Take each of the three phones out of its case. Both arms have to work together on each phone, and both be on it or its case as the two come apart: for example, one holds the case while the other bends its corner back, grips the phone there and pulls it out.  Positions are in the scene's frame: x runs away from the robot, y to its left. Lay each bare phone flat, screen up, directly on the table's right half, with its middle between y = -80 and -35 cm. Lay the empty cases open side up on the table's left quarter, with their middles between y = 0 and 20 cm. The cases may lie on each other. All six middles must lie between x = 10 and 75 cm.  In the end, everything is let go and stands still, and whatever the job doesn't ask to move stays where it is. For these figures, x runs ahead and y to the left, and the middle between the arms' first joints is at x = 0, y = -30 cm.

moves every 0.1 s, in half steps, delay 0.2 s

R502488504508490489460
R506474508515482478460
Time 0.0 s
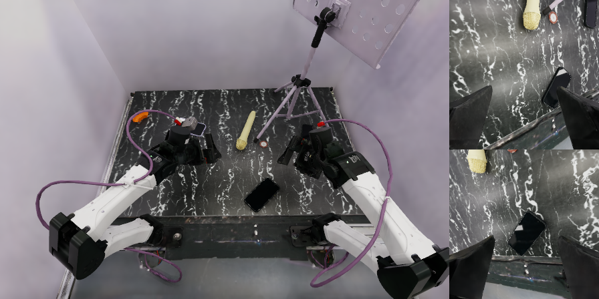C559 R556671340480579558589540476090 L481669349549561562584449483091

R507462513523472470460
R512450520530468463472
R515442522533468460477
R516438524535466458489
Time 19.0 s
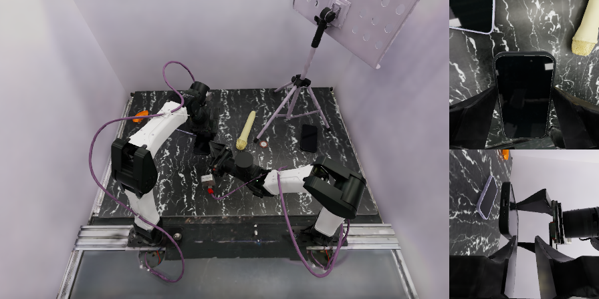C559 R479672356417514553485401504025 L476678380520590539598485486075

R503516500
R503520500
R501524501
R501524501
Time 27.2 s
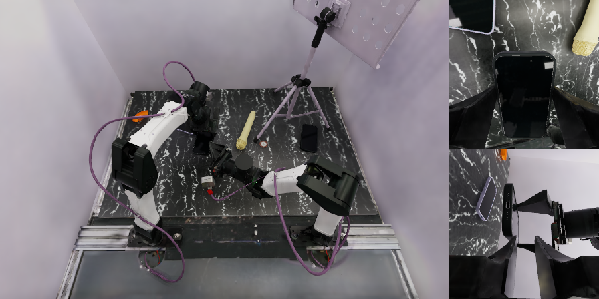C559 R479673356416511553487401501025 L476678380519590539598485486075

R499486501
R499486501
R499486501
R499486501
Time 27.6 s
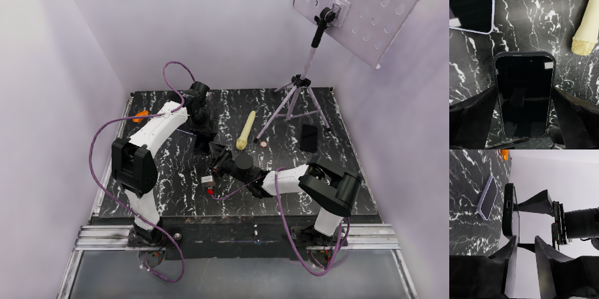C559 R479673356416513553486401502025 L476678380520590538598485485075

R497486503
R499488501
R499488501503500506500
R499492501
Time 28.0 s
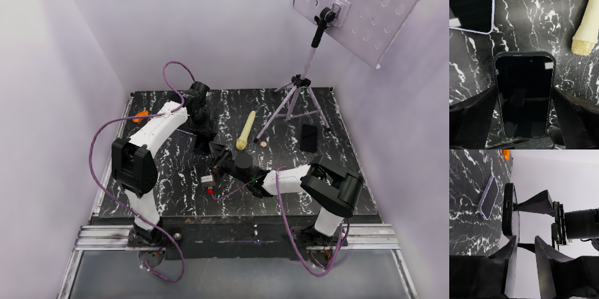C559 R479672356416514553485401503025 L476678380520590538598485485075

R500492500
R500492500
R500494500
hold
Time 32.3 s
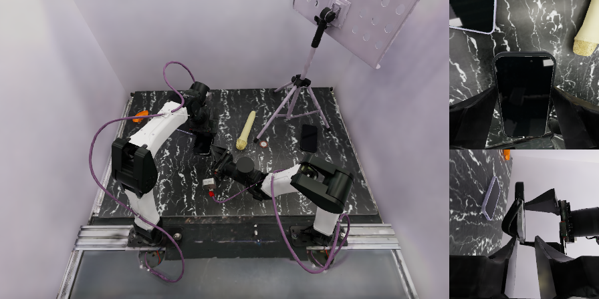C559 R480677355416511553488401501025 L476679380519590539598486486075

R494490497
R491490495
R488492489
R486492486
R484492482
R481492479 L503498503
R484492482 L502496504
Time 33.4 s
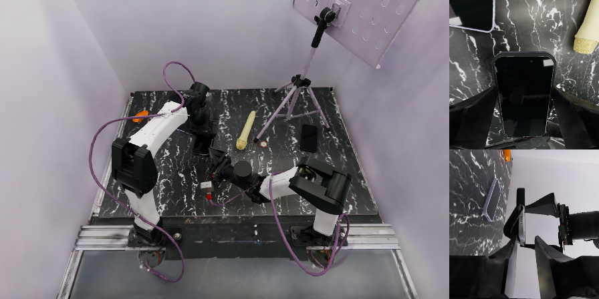C559 R478677353417511554488401501025 L476679380519591538598486485075

R493490496 L502498504
R493490496 L502498504
R494490497 L502498504
R497492500
R497492503
R497492503
R497492503
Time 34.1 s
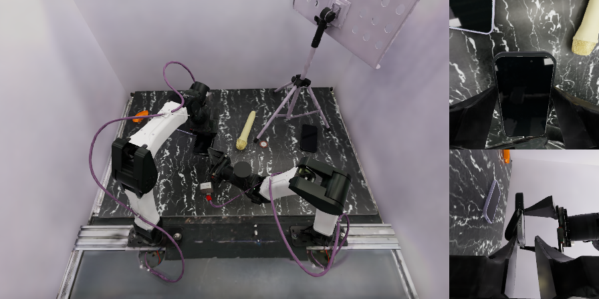C559 R477677352416510554488401501025 L476679380520590538598485485075

R499492501
R499492501
R499492501
R499492501
R499492501
R499494501
R499494501
R499494501
R499494501
R499494501
R499494501
R499494501
R497494500
R497494500
R494496500
R490496502
R486498503
R483498506
R486498503 L506500497
R487496505 L507500496
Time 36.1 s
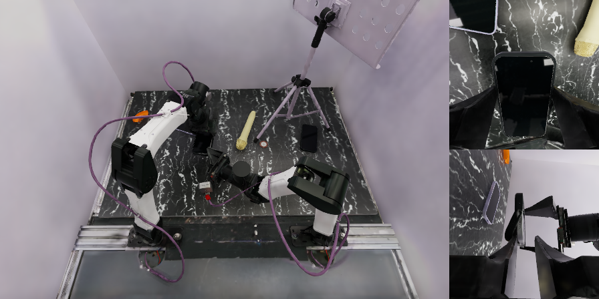C559 R476677352416510554488401501025 L475679381518590539598486486075

R490496507 L507500496
R492496506 L507500496
R494496506 L507500496
R497496503 L507500496
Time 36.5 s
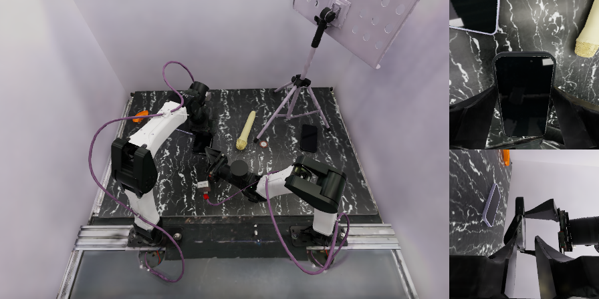C559 R474677353416510553489401501025 L475679381518590539598486486075

R500496503 L507498496
R500496503 L507498496
R500496503 L507500496
R500496503 L507500496
R500496503 L507498496
R500496503 L507500496
R500496503 L507500496
R500496503 L506500497
R501496501 L506500497
hold
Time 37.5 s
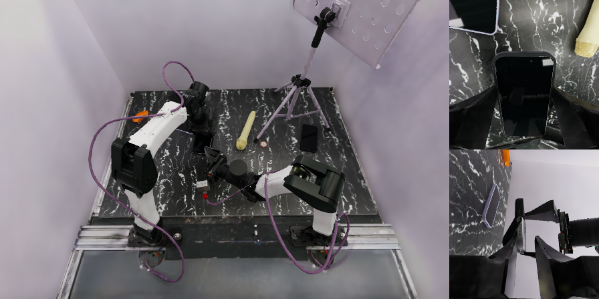C559 R474677353416510553489401501025 L475679381518590539598486486075

hold
hold
hold
R501498501500502500476
R501498501500502500476
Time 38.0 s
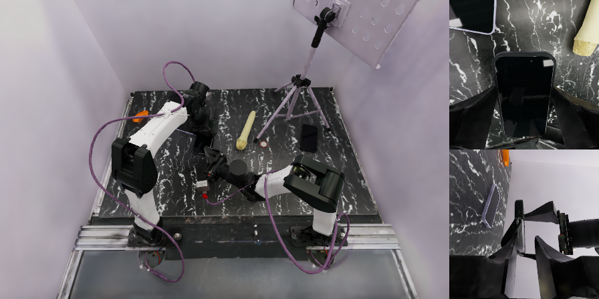C559 R474677353416510553489401501025 L476679381519590539598485485075

R500494500501500501484
R500486500502500504493
R500486500502500504493
R500488500502500504493
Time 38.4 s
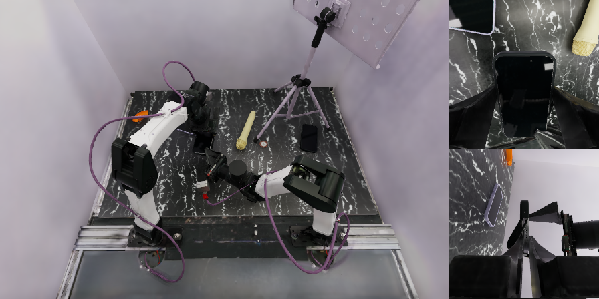C559 R474679354416512553487401502008 L476678381520590539598485485075

R500488500
R500488500
R500488500
R500488500
R500488500
R500488500
R500488500
R500488500
R500488500
R499482499 L499504499
R497474500 L499508499
R497474500 L499510499
R497470500 L499512499
R496464502 L499516499
R496462502 L499518499
R493458502 L499522499
R493454502 L497526500
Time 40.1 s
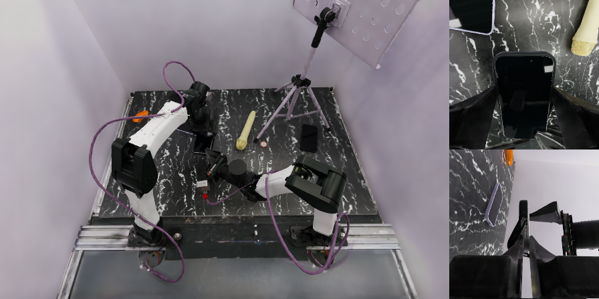C559 R474678353416513553487401503008 L477678380520590539598485485075

R492460500507498501493 L496526499
R496482499 L492520500
R497508497500498492493 L487518505502502507490
R496518496498498490493 L483518506502504507490
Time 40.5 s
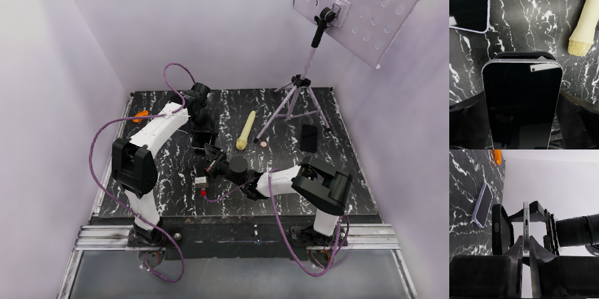C559 R474670354417507555492400501008 L478679380521590538598482488075

R496518496498498490493 L483518506502504507490
R496518496498498490493 L483516506502504507490
R496518496498498490493 L485510507503502508490
R496516496500498492493 L485506507503502508490
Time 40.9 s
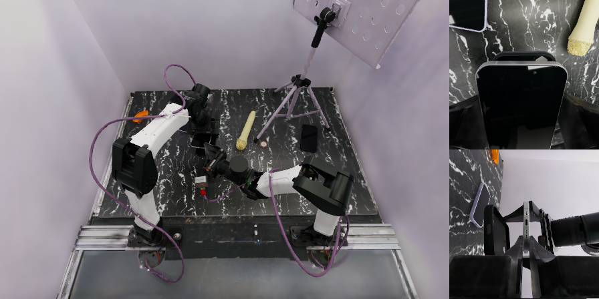C559 R474670354417507555492400501008 L478680379522590538597481488075

R498514496498498493493 L485504507503502506490
R498512496498498496493 L487504507
R500512497 L490502504
R500510497 L493500504
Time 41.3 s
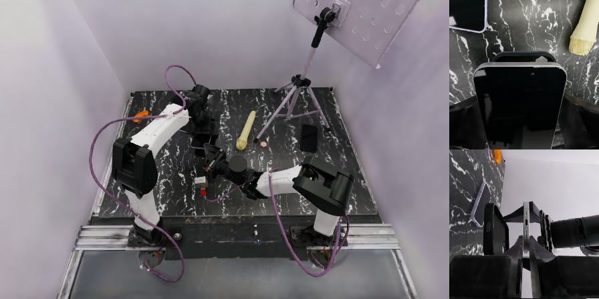C559 R473670354416509554490401500008 L478681379522590537597482486075

R500508497 L494498506
R501508499 L496498504
R503508500 L497498503
R503506503
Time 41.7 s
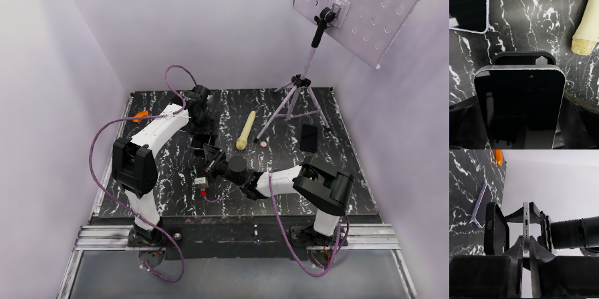C559 R473671354416509554489401500008 L477681380521590538597484485075

R503506503
R503506503
R503506503
R503506503
R503506503
R503504503
R503504503
R503504503
R503504503
R501504501
R500504489 L503500517
R498504476 L505500532
R495504459 L508502558
R495504442 L511510569
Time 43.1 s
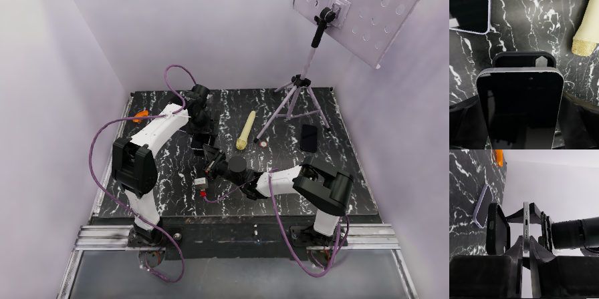C559 R473671353416509553489401500008 L477681381521590539598483485075

R494500436 L511516569494502503490
R499492441 L513518562493502504490
R533480465497510500493 L478522526492496506490
R572474491496520496493 L445528494492488506490
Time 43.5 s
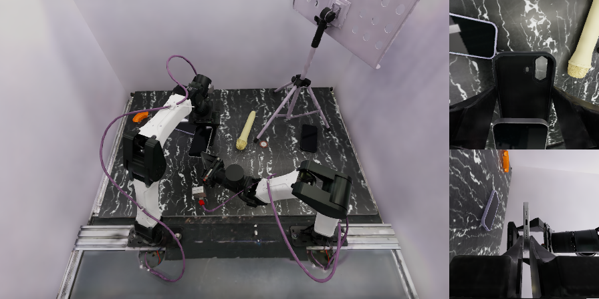C559 R471674345415512552486401501008 L479680394520589542598484487075

R601472511493528493493 L414532468489480506490
R611482515491530489493 L402526464493476507490
R612502516490532485493 L408502475503474506490
R612522516487530479493 L415490482509474503490
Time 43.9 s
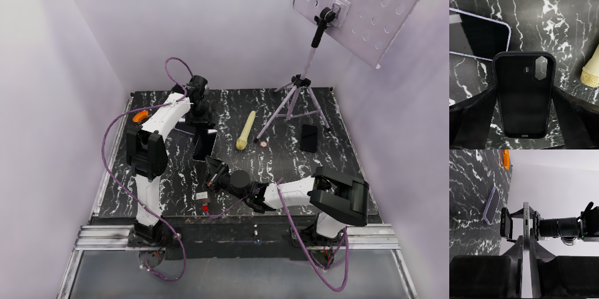C559 R478669341418513555486401503008 L471687395515592536599486494075

R613536512487530476493 L418492482509474503490
R613540509487530476493 L415502482507472504490
R615540508488530478493 L415510479504472504490
R611546509488530478493 L413512478504472504490
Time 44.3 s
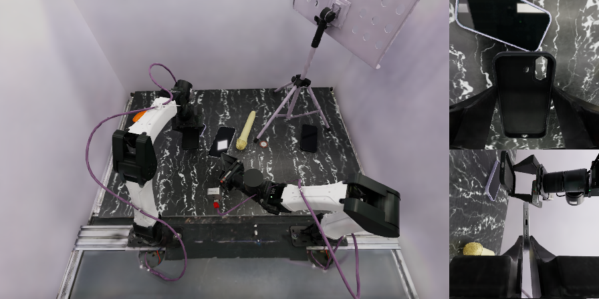C559 R492668342426519564482402509008 L456688392507592538599489506075

R611552512488532478493 L413512478504472504490
R608556512488532475493 L413510478504470504490
R604566516488534475493 L413508478506470506490
R601570522488534475493 L413510478504470507490
